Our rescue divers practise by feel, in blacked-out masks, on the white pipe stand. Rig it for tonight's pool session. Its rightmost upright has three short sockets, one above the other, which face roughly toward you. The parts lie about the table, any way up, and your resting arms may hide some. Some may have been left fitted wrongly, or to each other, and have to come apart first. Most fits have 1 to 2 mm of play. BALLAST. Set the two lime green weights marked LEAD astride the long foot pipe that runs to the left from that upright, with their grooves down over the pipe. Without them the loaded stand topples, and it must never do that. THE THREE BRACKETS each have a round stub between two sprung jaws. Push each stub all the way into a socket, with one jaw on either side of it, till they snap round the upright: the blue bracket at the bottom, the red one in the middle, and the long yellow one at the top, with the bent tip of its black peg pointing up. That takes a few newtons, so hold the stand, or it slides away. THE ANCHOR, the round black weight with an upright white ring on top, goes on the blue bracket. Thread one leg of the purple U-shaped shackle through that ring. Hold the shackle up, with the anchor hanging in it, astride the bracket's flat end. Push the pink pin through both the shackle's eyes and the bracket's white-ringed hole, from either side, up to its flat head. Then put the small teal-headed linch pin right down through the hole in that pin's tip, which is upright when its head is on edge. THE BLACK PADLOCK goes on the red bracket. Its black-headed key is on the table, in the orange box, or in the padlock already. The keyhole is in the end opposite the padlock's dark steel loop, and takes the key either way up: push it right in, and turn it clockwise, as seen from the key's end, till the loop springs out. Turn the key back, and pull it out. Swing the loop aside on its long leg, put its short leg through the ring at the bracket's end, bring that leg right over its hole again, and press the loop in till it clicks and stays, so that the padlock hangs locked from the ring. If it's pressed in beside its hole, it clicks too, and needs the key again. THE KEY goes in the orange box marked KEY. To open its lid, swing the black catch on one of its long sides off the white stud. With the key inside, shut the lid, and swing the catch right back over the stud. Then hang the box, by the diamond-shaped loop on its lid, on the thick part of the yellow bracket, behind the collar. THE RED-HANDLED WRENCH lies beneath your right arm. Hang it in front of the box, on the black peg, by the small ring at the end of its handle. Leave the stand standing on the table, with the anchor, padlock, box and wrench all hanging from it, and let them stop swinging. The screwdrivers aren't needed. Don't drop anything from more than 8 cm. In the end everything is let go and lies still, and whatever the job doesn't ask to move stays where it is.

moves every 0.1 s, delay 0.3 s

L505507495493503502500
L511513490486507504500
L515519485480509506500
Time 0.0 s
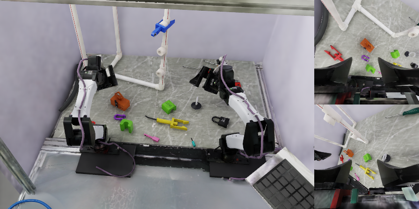C547 R551737504455536582580557518087 L439742505508570571596476514087

L515517483478510507500
L513513483479510507500
L512511482479509507500
L513510482480509507500
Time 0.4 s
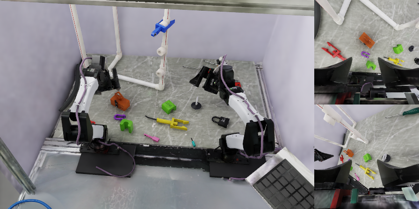C547 R551737504455536582580557518087 L443749501510582556598482509087

L513512482479510507500
L513513481478510507500
L513512480478510506500
L514511481478510506500
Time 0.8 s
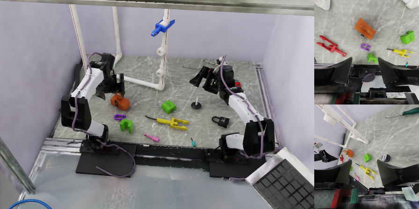C547 R551737504455536582580557518087 L448755496509593535599490501087

L514511480478510506500
L514511480477510506500
L514510480477510506500
L515510480477510505500
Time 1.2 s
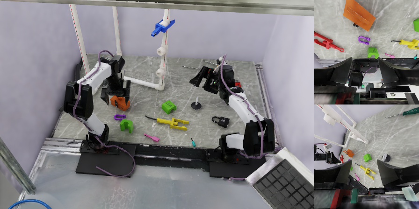C547 R551737504455536582580557518087 L453762491504599512600496492087

L516509478476510504500
L516509478476510504500
L515507479477510504500
L512503483481508502500
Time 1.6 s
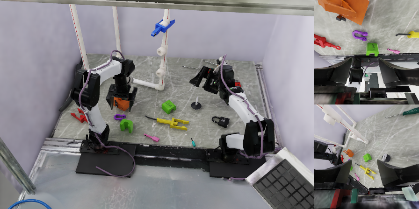C547 R551737504455536582580557518087 L457768486497599490598501483087

L508501484485506501500
L505499486488504500500
L504499487490504500500
L503500487490504501500
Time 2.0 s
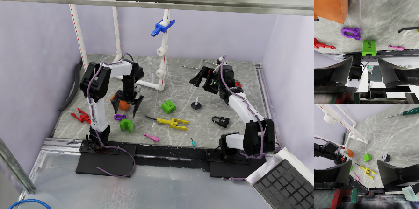C547 R551737504455536582580557518087 L461773482491596473597502474087

L503500487490504501500
L503501487490503501500
L502501487490503501500
L502499488491502501500
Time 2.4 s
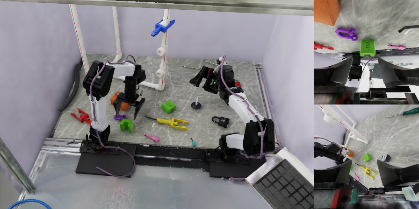C547 R551737504455536582580557518087 L462775480489594469596501471087

L501498490492502500500
L500496491494501500500
L500495492494501500500
L500495492495501500500
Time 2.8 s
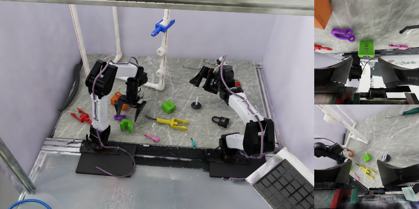C547 R551737504455536582580557518087 L463777479488593465595501470087

L500495492495501500500
L499494492495501500500
L499495494496501500500
L499496496497500500500
L499497498
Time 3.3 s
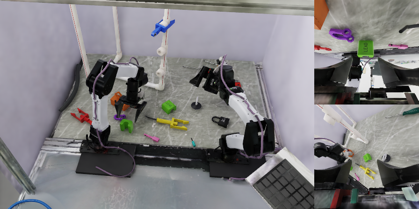C547 R551737504455536582580557518087 L463777478488592463595500469087

hold
hold
L501500502
L501500502
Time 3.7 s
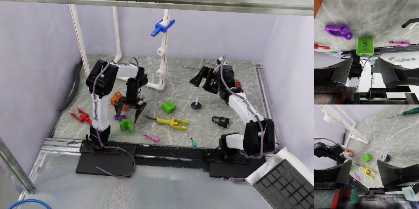C547 R551737504455536582580557518087 L462776476487591460595499469087

L501500502
L501500502
L501500502
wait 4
L499505498500498500500
L497510496500495500500
L497517494500495501500
L497522492500496501500
L497519494500496501500
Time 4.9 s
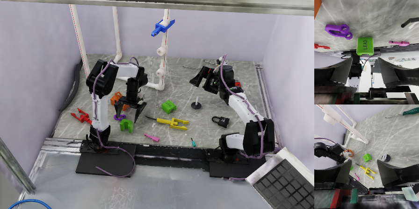C547 R551737504455536582580557518087 L463776476488591460595499469087

L499519496500497500500
L499519496
L498519494
L497516494499497501500
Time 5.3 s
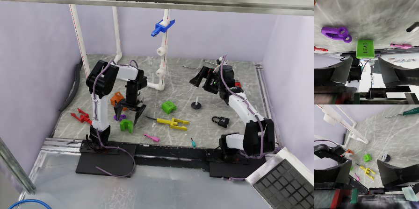C547 R551737504455536582580557518087 L462780475488591461595499469087

L498515495499497501500
L498515495499497501500
L498516494499497501500
L497516493499497502500
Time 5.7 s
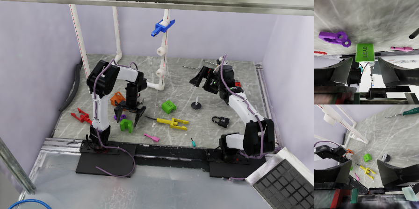C547 R551737504455536582580557518087 L462783475489591461595498470087

L497514493499497502500
L498511494499498502500
L498509494
L497507494
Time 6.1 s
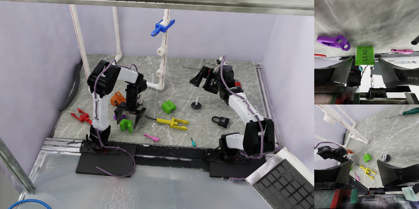C547 R551737504455536582580557518087 L462785475489592461595498470087

L497507494499497502500
L497507494498497502500
L497506495
L499503497
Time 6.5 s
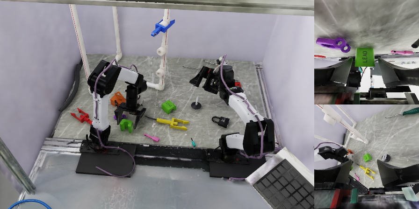C547 R551737504455536582580557518087 L462786475489592461596499470087

hold
hold
hold
hold
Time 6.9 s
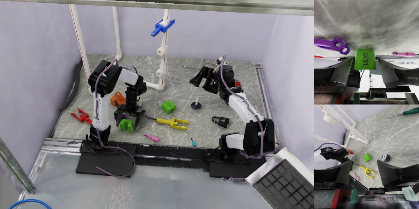C547 R551737504455536582580557518087 L461788473488591460596500472087

L499499500500501499460
L499499500500501499460
L500499500500501499460
L499499500501501500460
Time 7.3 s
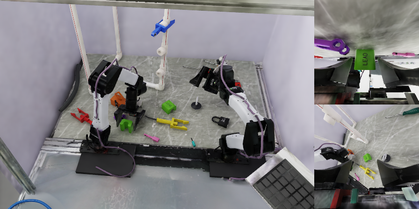C547 R551737504455536582580557518087 L462788473489591460596500472076

L499499500501501500460
L500499500501501500460
L499499500
L499500501
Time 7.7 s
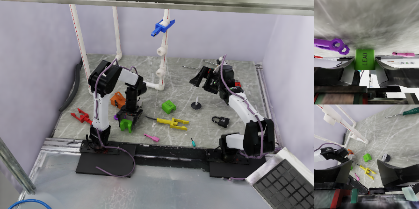C547 R551737504455536582580557518087 L462788473489591459596500473059

L499499501
hold
L499483500
L499466500
L499449506501500499490
L498434509501500499490
L498431524505499498490
L496435535509499497490
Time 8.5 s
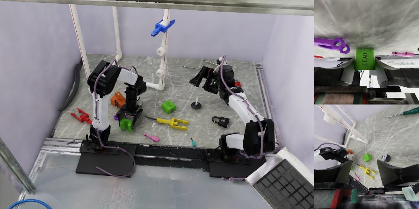C547 R551737504455536582580557518087 L462785475490593463596499472059

L491440545512497499490
L488444551515497499490
L485445553517495501490
L482448554518493503490
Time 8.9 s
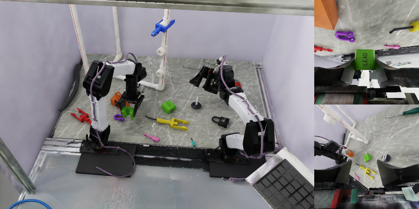C547 R551737504455536582580557518087 L465770487497597476596496473059

L480455549516491506490
L479463545514490508490
L480471538512489508490
L480473538512487509490
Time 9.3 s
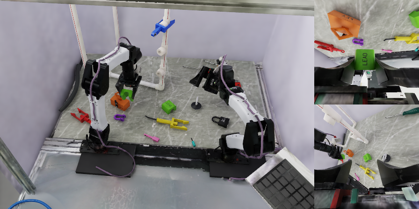C547 R551737504455536582580557518087 L463755505500600497598500479059

L479472542514484509490
L482475537513485508490
L480478540515482509490
L478479541516480510490
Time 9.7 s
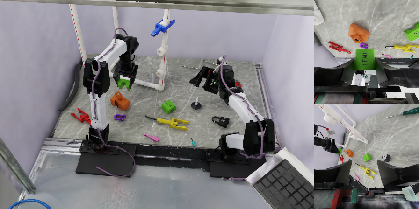C547 R551737504455536582580557518087 L459750515493600506599507488059

L477480546518477512490
L475481551520475512490
L475484550521474513490
L474486548521474514490
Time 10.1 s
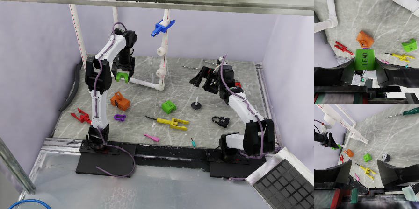C547 R551737504455536582580557518087 L455746525485598513599514503059

L475487547522473514490
L475488548523473514490
L476490547524473515490
L476491547525473515490
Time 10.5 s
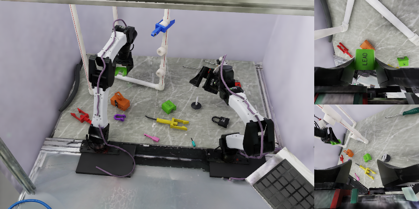C547 R551737504455536582580557518087 L451747536472594520594523524059

L477492547526473516490
L477492547527474516490
L478493548529475517490
L479493547530475517490
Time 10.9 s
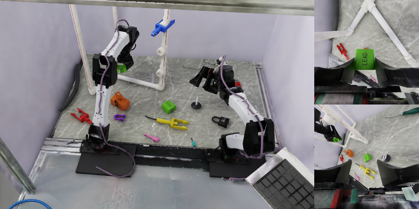C547 R551737504455536582580557518087 L448751544459588522584528546059

L480494547531476518490
L482494548533477518490
L483494547534478519490
L485494546535480520490
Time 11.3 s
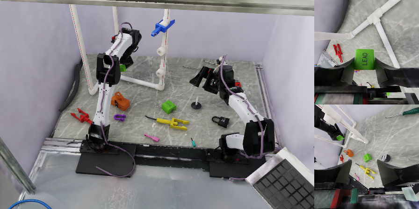C547 R551737504455536582580557518087 L445757553445580523570529566059

L487493545537482520490
L488492544538483521490
L489494542537485520490
L488496538535487520490
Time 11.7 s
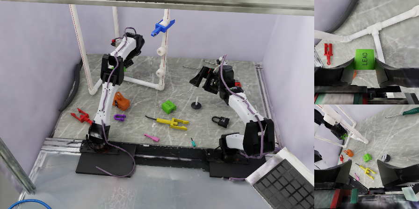C547 R551737504455536582580557518087 L444766562433570524554523581059

L488494535532489518490
L487488530528492516490
L487483525523495515490
L487479522520497514490
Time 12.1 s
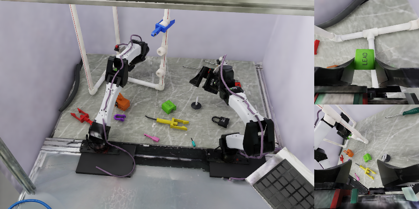C547 R551737504455536582580557518087 L444776568424559527541512590059

L487477520518499514490
L487480517515499514490
L488480516514499513490
L489479514512499512490
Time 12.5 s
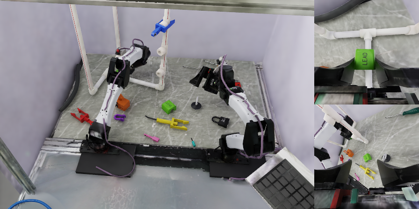C547 R551737504455536582580557518087 L444780570422555528537506593059

L489482513512499512490
L489482513512499512490
L488482513511499512490
L488479511510500512490
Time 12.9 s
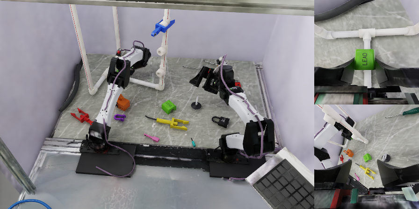C547 R551737504455536582580557518087 L444782571421553530537504593058

L488477510509500512490
L488477510509500512490
L488473509508500512490
L488473509507500512490
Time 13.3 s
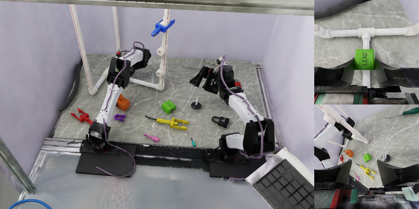C547 R551737504455536582580557518087 L444784572421553531537501593058

L489473508507500512490
L489474508507500511490
L491476509507500510490
L493480509507500508490
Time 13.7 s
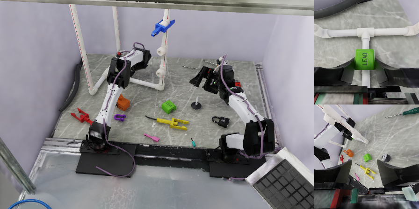C547 R551737504455536582580557518087 L443783572420551531537501593058

L495483507506500506490
L496489504504500504490
L498494502502500502490
L499497501
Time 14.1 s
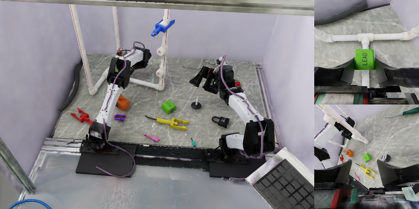C547 R551737504455536582580557518087 L442779573417544533537500593058

L500498501
hold
hold
L500507501498499494490
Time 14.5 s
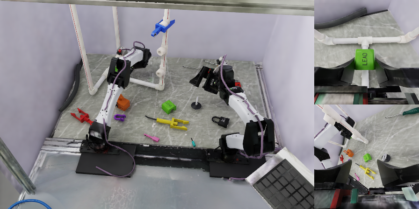C547 R551737504455536582580557518087 L441778574416542534537500593058

L499513501496499490490
L499514501496499489490
L499519501496499490490
L499521500496499491490
L500522499496499492490
L501522497495499493490
L501525496495499493490
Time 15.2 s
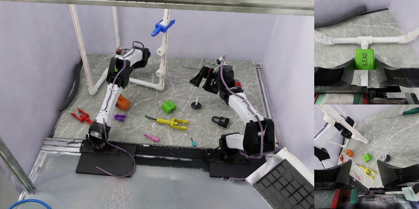C547 R551737504455536582580557518087 L440778575417544534537498593058

L501527495494499494490
L501530495494499494490
L500533495494499494490
L500533494494499494490
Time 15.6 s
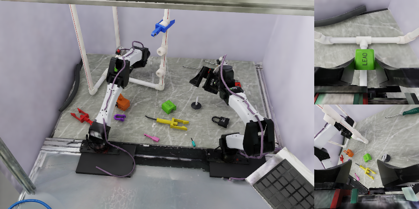C547 R551737504455536582580557518087 L441779575417544534537497593058

L500532494493499494490
L500530494493500494490
L500528494494499494490
L500528494493499494490
L500526494493499494490
L500524494494500495490
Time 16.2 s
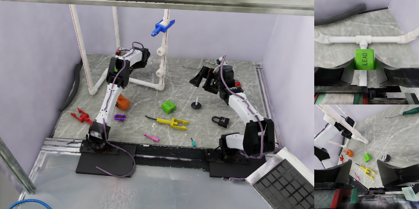C547 R551737504455536582580557518087 L441780575417545534537497593058

L500521495495500496490
L500517496496500498490
L502508499
L502501501
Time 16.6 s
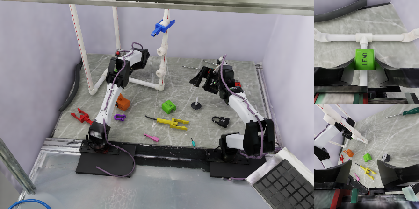C547 R551737504455536582580557518087 L440785574419549532536498593058

L502498501
L502498501
L501498501
L501498501
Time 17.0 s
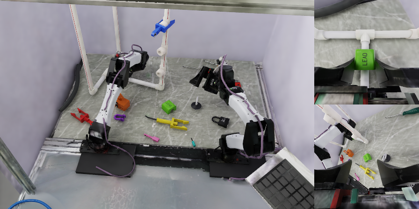C547 R551737504455536582580557518087 L440787574419550531536500593058

L501498501
L501498501
L501498500
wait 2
L501499500500500500516
L501499500500500500516
L501498500500500500515
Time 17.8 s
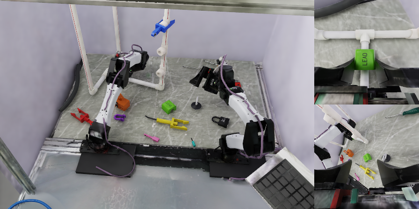C547 R551737504455536582580557518087 L440787574419550531536500593058

L501505496
L501510493496500498500
L501510494496500498500
L501510494497500498500
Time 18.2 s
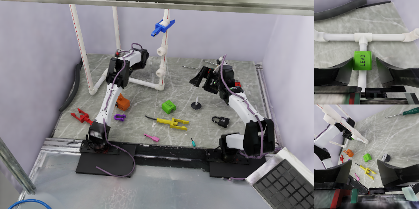C547 R551737504455537582580557518087 L440784576419548533536497593073

L501509494497500498500
L501509495497500498500
L502504498
L502501500
hold
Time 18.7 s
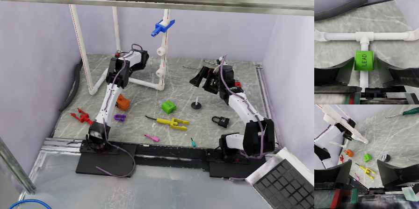C547 R551737504455537582580557518087 L440786574418549531536500593073

hold
hold
hold
hold
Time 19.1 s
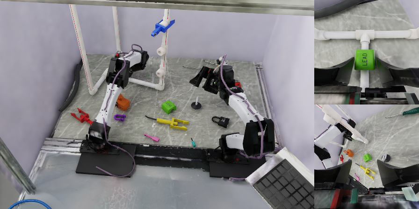C547 R551737504455537582580557518087 L440787574419550531536500593073

L511483497501500500512
L521468493501500500512
L527454490500501499508
L531449487
